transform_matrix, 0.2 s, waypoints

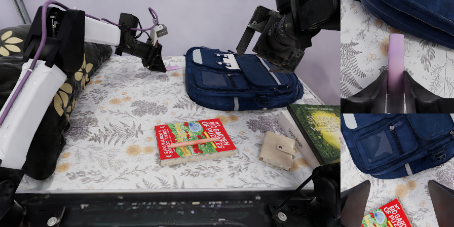R 324 -239 204, 82 -14 -55, -34 -90 -29, 87. L 573 10 52, 27 -85 -45, -95 -31 2, 23. Camera -168 2 437, 76 -2 -65, -2 -100 1
right matrix: 0.452 -0.340 0.825 0.324 -0.424 -0.895 -0.137 -0.239 0.785 -0.287 -0.549 0.204; gripper: 0.087
left matrix: 0.157 -0.949 0.273 0.573 -0.418 -0.315 -0.852 0.010 0.895 0.019 -0.446 0.052; gripper: 0.023

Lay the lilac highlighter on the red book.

right matrix: 0.451 -0.340 0.825 0.324 -0.424 -0.895 -0.138 -0.239 0.786 -0.287 -0.548 0.204
left matrix: 0.148 -0.952 0.267 0.574 -0.418 -0.305 -0.856 0.009 0.896 0.015 -0.443 0.049; gripper: 0.000
